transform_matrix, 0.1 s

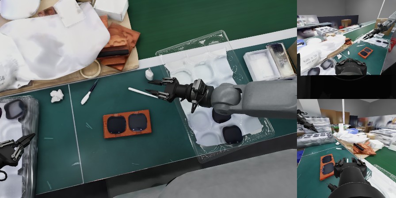R 439 -42 103, 46 75 -47, 85 -52 0, 32. L 329 387 179, 55 -61 -57, -74 -67 1, 5. Camera 123 30 1056, 27 -6 -96, -22 -98 0
right matrix: 0.242 0.853 0.463 0.439 0.403 -0.522 0.752 -0.042 0.883 0.005 -0.469 0.103; gripper: 0.032
left matrix: 0.386 -0.740 0.551 0.329 -0.417 -0.673 -0.611 0.387 0.823 0.007 -0.568 0.179; gripper: 0.005

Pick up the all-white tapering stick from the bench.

right matrix: 0.239 0.854 0.462 0.444 0.404 -0.520 0.753 -0.031 0.883 0.007 -0.469 0.088; gripper: 0.031
left matrix: 0.271 -0.888 0.371 0.347 -0.518 -0.459 -0.722 0.355 0.811 0.004 -0.585 0.165; gripper: 0.000
